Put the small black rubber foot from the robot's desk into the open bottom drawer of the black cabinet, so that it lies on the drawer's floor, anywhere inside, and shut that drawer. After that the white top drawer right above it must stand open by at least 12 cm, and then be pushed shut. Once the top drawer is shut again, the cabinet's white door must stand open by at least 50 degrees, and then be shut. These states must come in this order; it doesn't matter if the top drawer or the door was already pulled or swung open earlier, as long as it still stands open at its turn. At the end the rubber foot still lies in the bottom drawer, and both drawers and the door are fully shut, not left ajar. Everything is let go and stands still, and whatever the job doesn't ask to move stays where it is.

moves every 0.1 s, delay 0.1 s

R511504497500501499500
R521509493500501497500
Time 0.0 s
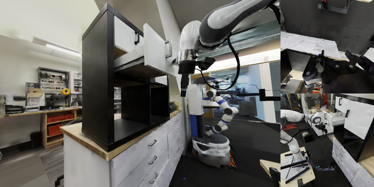C498 R555506365488598513453506412088e664428294

R535514490500502495500
R545515489500503494500
R551514490500503494500
R554515494500504493500
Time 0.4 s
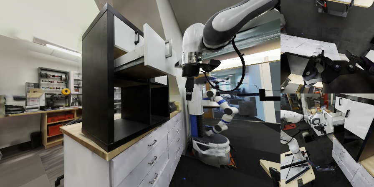C498 R562511363493599511453506412088e667428292

R555516497499504493500
R555518500498504493500
R542513501499503495500
R541514506498502494500
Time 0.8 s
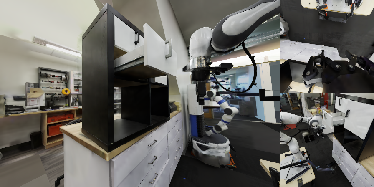C498 R575516361500600508450507414088e672430288

R542515509496501493500
R546518513495501492500
R537514512496501494500
R535515516495501494500
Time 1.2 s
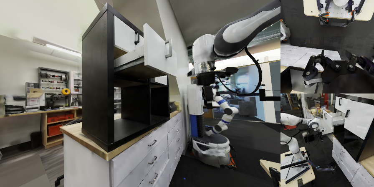C498 R586522363506600504448507415088e674430288

R535516520493500493500
R538520525491500492500
R530516522493500493500
R529517524493500493500
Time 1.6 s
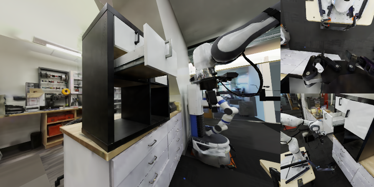C498 R595527367511599497447503415088e672429289

R529516526492500492500
R532517530491501490500
R526512526492500492500
R526514527492500491500
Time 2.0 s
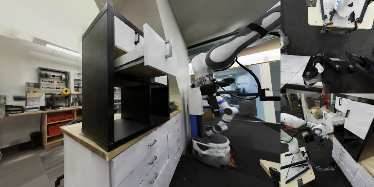C498 R603533373517598489445500416088e667428295

R529516527491500490500
R533520529491500488500
R527515524492500490500
R528517524492500489500
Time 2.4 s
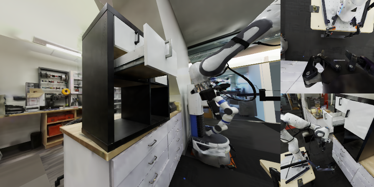C498 R611540378524595482444498417088e660427302

R530518523492500488500
R535521525491500487500
R528516521493500489500
R528517520493500489500
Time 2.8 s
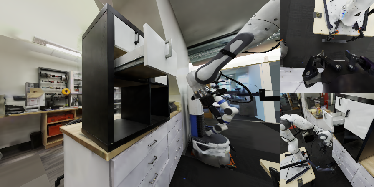C498 R619546383533591474443498418088e652427311

R527516518493499488500
R527515517493499489500
R525513516494499490500
R521509515495499491500
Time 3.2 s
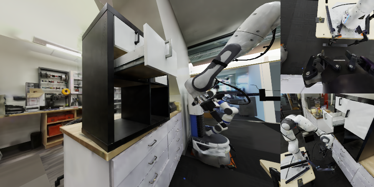C498 R626553386541586469443498418088e645429318

R518506513496499492500
R515504511497499493500
R514502510497499494500
R513501510497500495500
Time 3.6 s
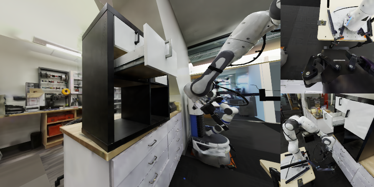C498 R630557388547582466443499418088e641430324

R513500509497500495500
R513500510497500495500
R513501509498499495500
R511499509498499496500
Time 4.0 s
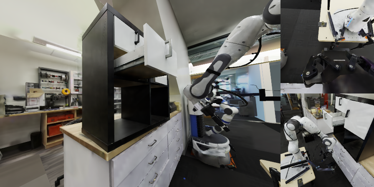C498 R633559389550579464442500418088e639432326

R509498507498499497500
R507496507
R506494507
R506494506
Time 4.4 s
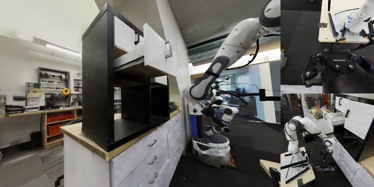C498 R634560389551578464442500418088e638432328

R506494506
R505495505
R503497504
R501499502
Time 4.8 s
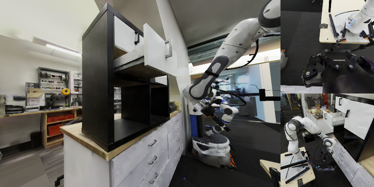C498 R635558390552577463443500418088e637433328

hold
hold
hold
hold
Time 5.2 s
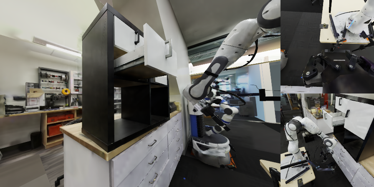C498 R635558391552577463443500418088e637433329

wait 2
R507508495501502501495
R516517490502503502495
R525527485502505503487
R531535482503506504491
R534539479504507504493
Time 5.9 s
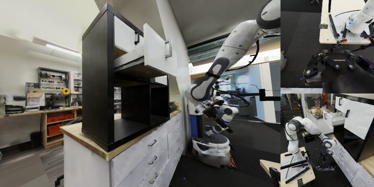C498 R639562389551577462441499419078e638433329

R524530483504505503500
R523529483504505503492
R523530483505505503492
R527534481505506503494
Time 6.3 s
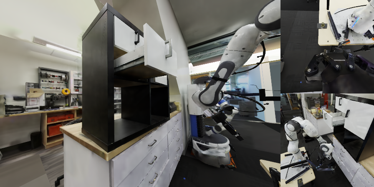C498 R648571385547579460437498422069e640433330

R523530483505506503500
R524531482505507503492
R524532482505507503492
R527535480506507503494
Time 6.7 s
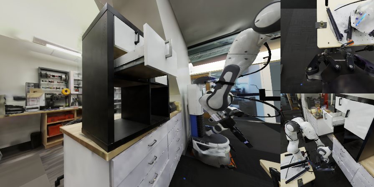C498 R655579381544581460434498425061e641433332

R523530483505506503500
R523530482505507503500
R521529484505506503500
R521528485505506502500
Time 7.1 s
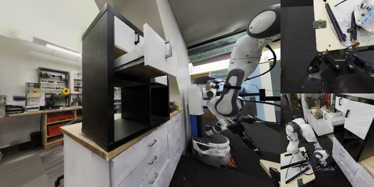C498 R663587376540583460430499428058e641435335

R519525486504505502500
R515521488504504502500
R511517490503504502496
R509515491503503502500
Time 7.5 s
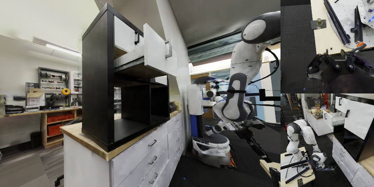C498 R668594373537584460428499431057e641437339

R507513492503503502500
R507511493503502502500
R506510493503502502500
R506510493503502503500
